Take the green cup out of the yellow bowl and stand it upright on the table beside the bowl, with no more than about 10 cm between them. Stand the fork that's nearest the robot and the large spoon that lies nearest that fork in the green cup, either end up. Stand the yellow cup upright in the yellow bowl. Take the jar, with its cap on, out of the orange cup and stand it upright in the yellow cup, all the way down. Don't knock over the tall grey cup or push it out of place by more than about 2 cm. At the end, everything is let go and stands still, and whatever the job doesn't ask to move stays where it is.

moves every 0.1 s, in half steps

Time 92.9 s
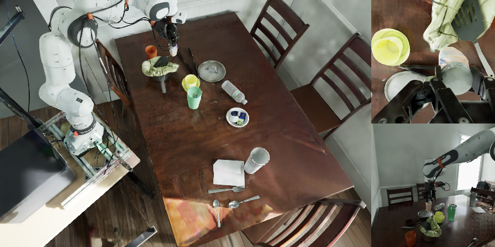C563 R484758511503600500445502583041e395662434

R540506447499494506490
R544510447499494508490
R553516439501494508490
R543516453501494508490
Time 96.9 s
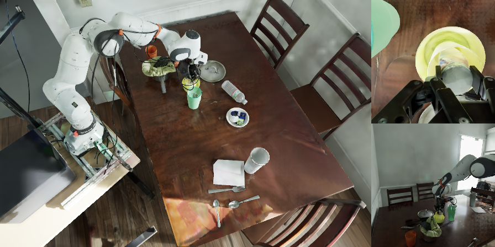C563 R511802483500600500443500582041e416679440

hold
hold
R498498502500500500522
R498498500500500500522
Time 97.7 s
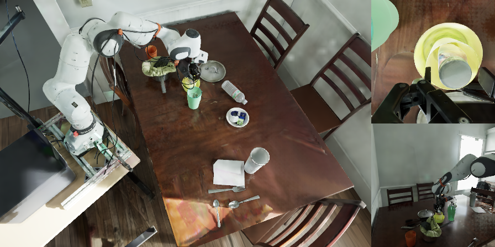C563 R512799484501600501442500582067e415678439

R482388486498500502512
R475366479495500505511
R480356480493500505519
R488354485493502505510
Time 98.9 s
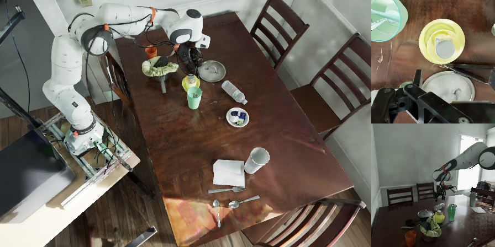C563 R512772484500600501442499582088e409668433

R497500494
hold
hold
hold
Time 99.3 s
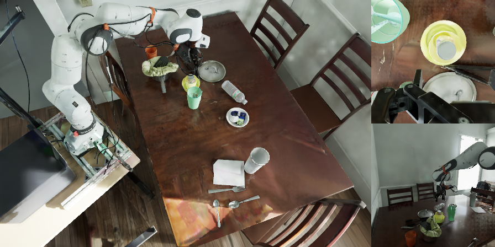C563 R512772483500600500443500582088e409668433

hold
hold
hold
hold
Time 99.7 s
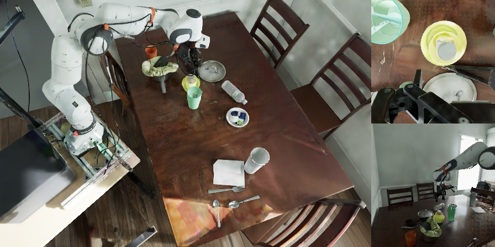C563 R512772483500600500443500582088e409668433

hold
hold
hold
hold
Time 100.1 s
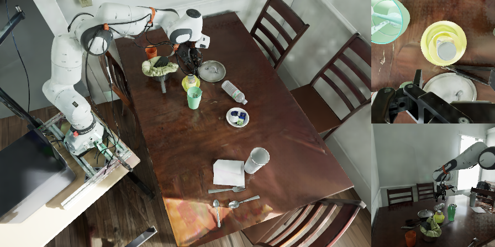C563 R512772483500600500443500582088e409668433

hold
hold
hold
hold
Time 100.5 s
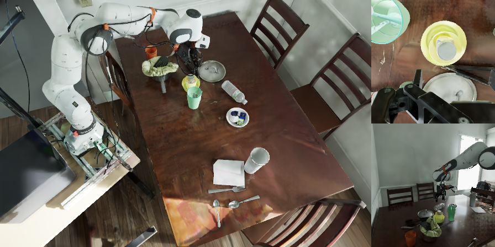C563 R512772483500600500443500582088e409668433

done
